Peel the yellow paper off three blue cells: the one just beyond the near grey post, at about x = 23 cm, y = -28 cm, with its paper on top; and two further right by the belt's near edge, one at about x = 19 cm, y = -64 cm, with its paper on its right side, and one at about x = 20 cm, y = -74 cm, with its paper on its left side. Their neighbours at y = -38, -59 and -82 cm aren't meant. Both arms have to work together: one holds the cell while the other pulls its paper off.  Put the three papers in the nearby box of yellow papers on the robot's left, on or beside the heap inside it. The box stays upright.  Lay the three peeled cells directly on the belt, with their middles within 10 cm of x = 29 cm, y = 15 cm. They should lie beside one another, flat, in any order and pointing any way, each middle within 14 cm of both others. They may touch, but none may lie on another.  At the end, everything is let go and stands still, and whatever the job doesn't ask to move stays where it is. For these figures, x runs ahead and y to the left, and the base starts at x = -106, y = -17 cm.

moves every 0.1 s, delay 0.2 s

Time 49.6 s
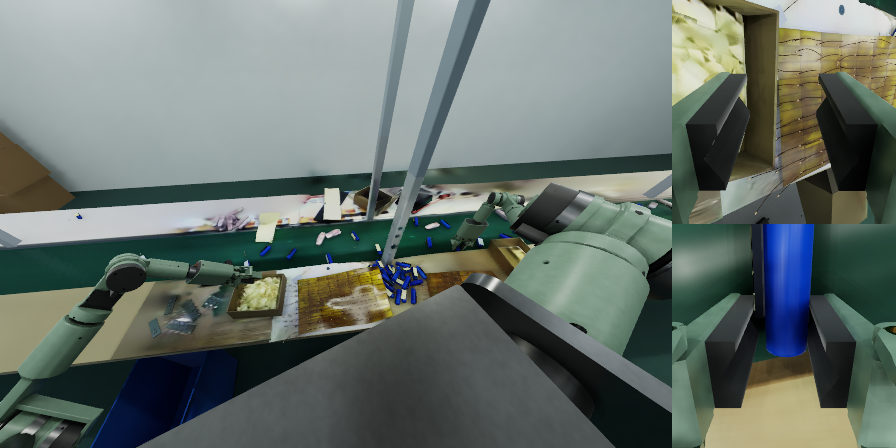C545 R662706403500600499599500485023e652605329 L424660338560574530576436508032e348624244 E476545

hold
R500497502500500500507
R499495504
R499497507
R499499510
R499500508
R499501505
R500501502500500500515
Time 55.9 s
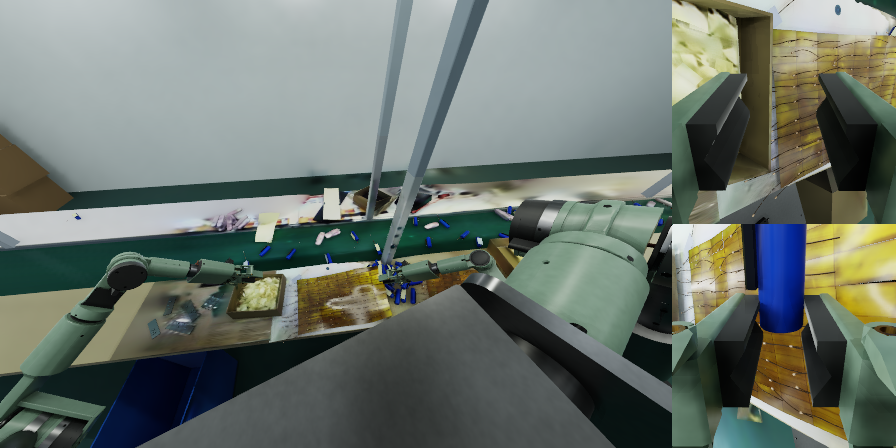C545 R538677343427566516568573506018e621631256 L426659339561574529576435506032e350623248 E476545

R433496495 L527492511499510498500
R432494496 L533490515500512497500
R432492497e462513515 L537488517500512497500
R433490497e466511519 L538488516500512497500
R434489498 L536490515500512497500
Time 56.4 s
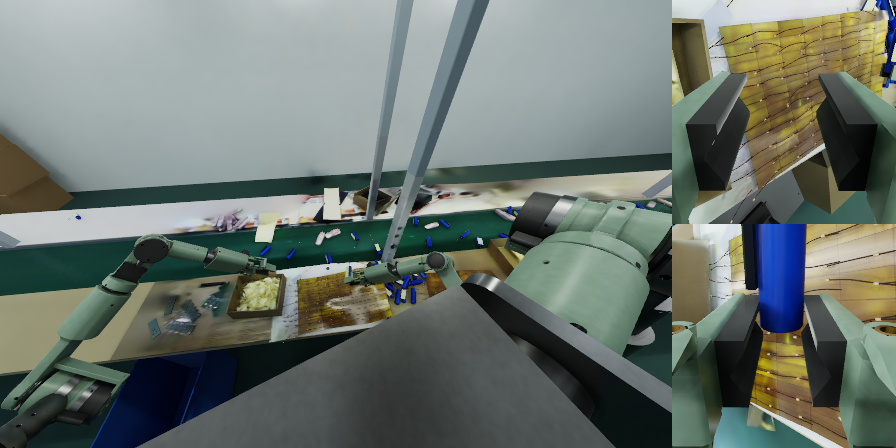C545 R502674341427566516567574506018e599639261 L441655345568571516573432493032e357619261 E476545

R441490499 L532496511500509497500
R446489499e472506523 L528500509500506498500
R458491499e486506527 L522505506499504499500
R467492501 L519507504
R478495501 L515509502e514504502
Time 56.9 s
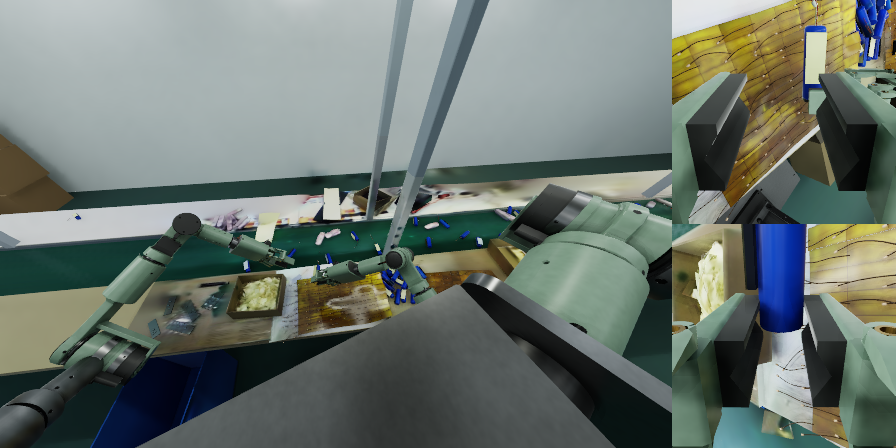C545 R473669341426565516567574507018e583643271 L456655350573569505568429483032e368614274 E476545

R486496500e503503518 L511509501
R494498500e514504521 L508505501
L505503500
L502502500
Re505500504
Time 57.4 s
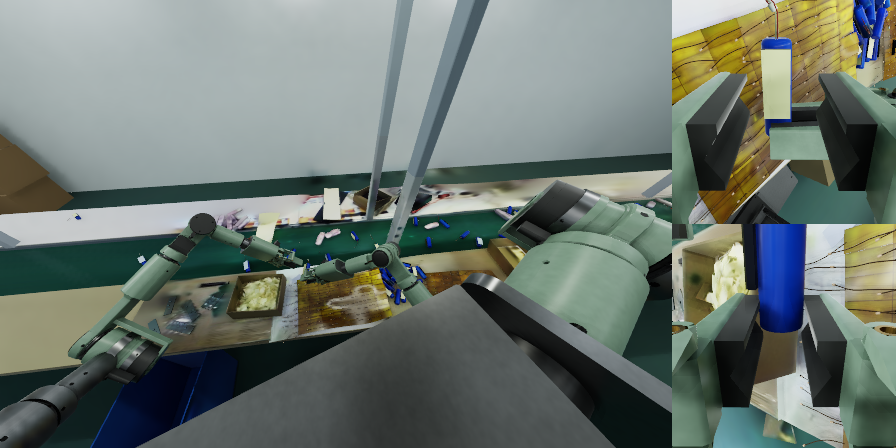C545 R468669341427566517568573507018e582644279 L461658351573569505568429483032e373614276 E476545

Re505500503
hold
hold
hold
L503504501500500503500
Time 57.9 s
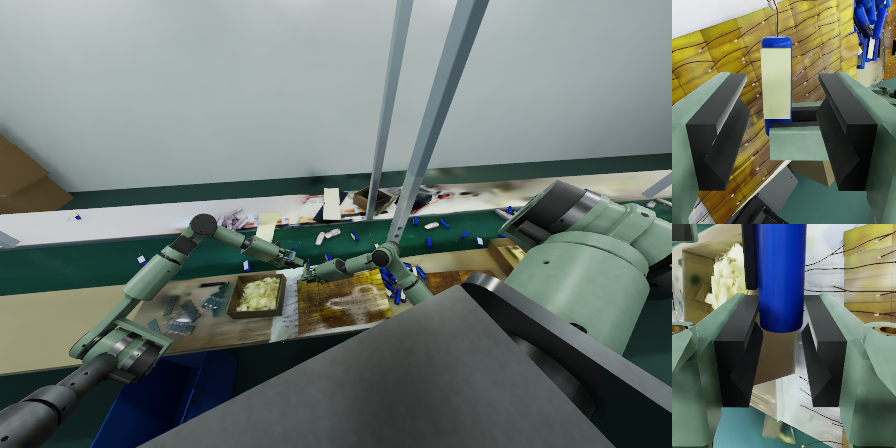C545 R468669341427566517568573507018e582644280 L461658351573569505568429483032e374614276 E476545

L507509501500500506500
L510512501500500506496
L511512502499500505500
L509510501
L508506501
L504503500500500500495
